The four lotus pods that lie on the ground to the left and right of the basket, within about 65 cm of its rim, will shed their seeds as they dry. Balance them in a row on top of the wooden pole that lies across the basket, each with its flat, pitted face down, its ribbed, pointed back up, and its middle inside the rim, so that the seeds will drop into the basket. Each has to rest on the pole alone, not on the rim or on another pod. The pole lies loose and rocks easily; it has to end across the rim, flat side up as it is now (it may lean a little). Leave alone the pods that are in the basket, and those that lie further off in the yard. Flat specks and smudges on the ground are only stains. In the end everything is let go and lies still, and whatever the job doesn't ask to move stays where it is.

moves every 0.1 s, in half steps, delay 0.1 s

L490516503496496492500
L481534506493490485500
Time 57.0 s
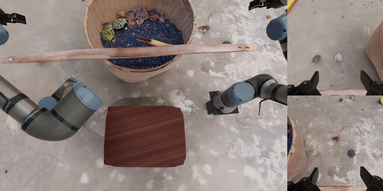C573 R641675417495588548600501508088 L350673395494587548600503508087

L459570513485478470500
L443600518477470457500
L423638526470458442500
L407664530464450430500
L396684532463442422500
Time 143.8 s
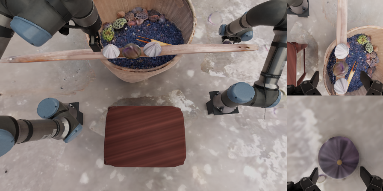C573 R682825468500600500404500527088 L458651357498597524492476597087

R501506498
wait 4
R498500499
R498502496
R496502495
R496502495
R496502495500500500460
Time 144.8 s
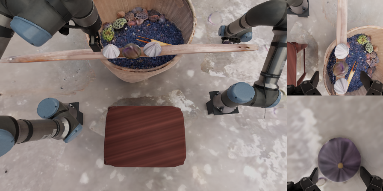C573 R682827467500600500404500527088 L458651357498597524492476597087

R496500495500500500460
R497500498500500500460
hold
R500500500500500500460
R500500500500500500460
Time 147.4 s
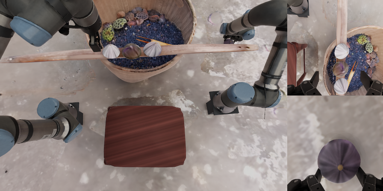C573 R682820467501600501404500527074 L458651357498597524492476597087

R500504497
R500484497
R500462497
R496418495
R493380495
R486340492
R477314488500498500490
R467296481500492500490
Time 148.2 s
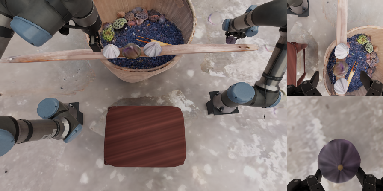C573 R681805467501600500404501527074 L458651357498597524492476597087

R456288476500488500490
R444286468500482500490
R434286462500476500490
R423292457500470500490
R413296450500464500490
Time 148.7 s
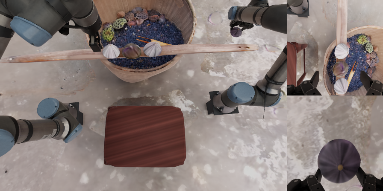C573 R674773463501600500402501519074 L458651357498597524492476597087

R402304445500456500490
R394310439500450500490
R381318432500444500490
R374324429500440500490
R364334425500436500490
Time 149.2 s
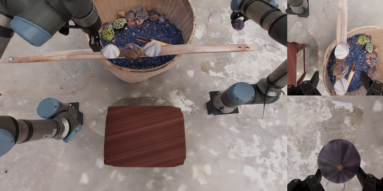C573 R658745455501600500400501494074 L458651357498597524492476597087

R358340423500432500490
R350350417500428500490
R345358414500424500490
R339368409500422500490
R334378406500420500490
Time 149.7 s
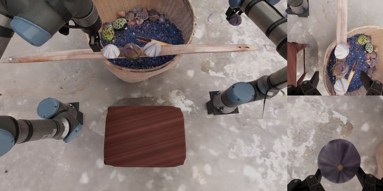C573 R636722443501600500409501459074 L458651357498597524492476597087

R329388402500418500490
R326396400500416500490
R322406398500416500490
R320414398500416500490
R316424396499416502490
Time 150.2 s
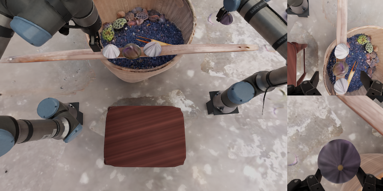C573 R609706429500600501435501424074 L458651357498597524492476597087

R313434393499416502490
R311446389499418502490
R309454388500420500490
R309468385500424500490
R309478385500426500490
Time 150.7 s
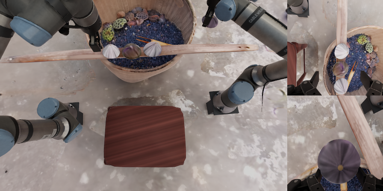C573 R580698414500600500472500404074 L458651357498597524492476597087

R309496385500434500490
R309510385500440500490
R319530388500454500490
R327546391500466500490
R354560405500478500490
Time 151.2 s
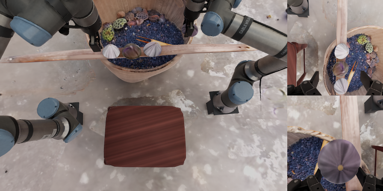C573 R552699397500600500503500400074 L458651357498597524492476597087

R377570417500488500490
R412568437500494500490
R438560453
R463542469
R480528480
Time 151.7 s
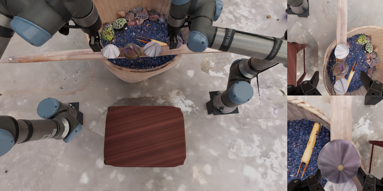C573 R537707387500600500508500400074 L458651357498597524492476597087

R491516489
R496508495
R500504497
hold
hold
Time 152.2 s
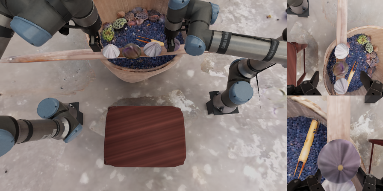C573 R535710386500600500508500400074 L458651357498597524492476597087

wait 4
R500510500
R499522502
R498536503
R498544503
R498546503
R498544503
R499534502
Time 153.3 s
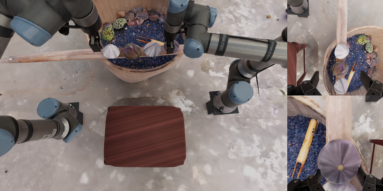C573 R535715386500600500508500400074 L458651357498597524492476597087

R499522502
R499514502
R499508502
R499504502
hold
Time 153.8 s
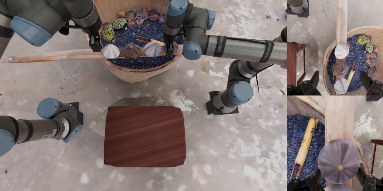C573 R535718386500600500508500400074 L458651357498597524492476597087

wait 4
R503500500
R504502501
R504502501
R504504501
R503502500500500500514
R503502500500500500514
R501502498500500500514
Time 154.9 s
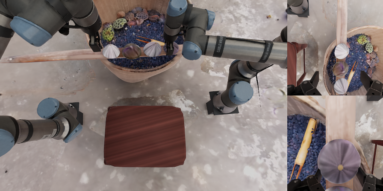C573 R535719386500600500508500400074 L458651357498597524492476597087

R501502498500500500514
R501500498500500500510
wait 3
R500490500
R498482499
R500470500
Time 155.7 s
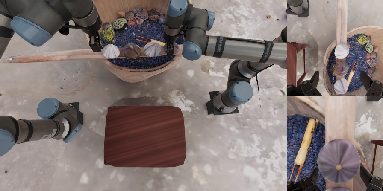C573 R535719386500600500508500400087 L458651357498597524492476597087

R499458502
R506440502
R510424503
R531402505
R548384505
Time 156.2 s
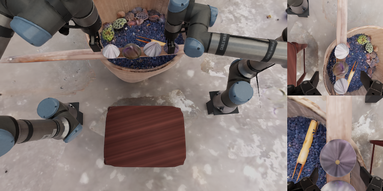C573 R536712386500600500508500400087 L458651357498597524492476597087

R571378507
R587378508
R605384511
R617392512
R618406511
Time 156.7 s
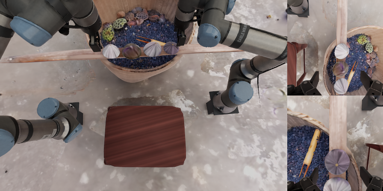C573 R548693387500600500508500400087 L458651357498597524492476597087

R613418510
R595438509
R577452506
R551468504
R532480503
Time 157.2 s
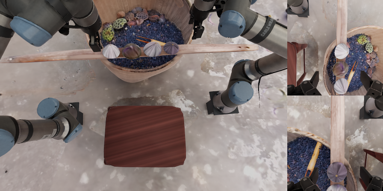C573 R563683388500600500508500400087 L458651357498597524492476597087

R518490503
R509494501
R503496502
hold
hold
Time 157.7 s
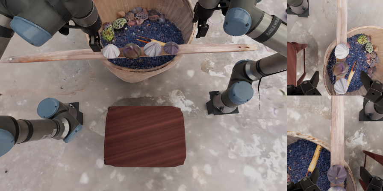C573 R565682389500600500508500400087 L458651357498597524492476597087

hold
hold
hold
hold
hold
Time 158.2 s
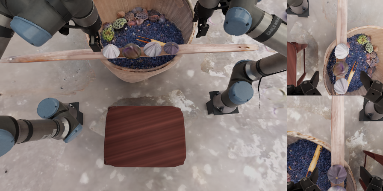C573 R565682389500600500508500400087 L458651357498597524492476597087

hold
hold
hold
hold
hold
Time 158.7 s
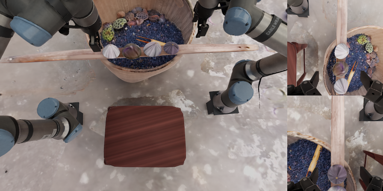C573 R565682389500600500508500400087 L458651357498597524492476597087

hold
hold
hold
hold
hold
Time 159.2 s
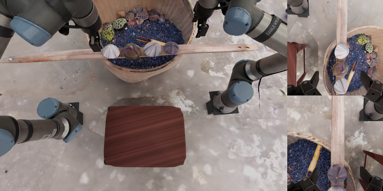C573 R565682389500600500508500400087 L458651357498597524492476597087

done
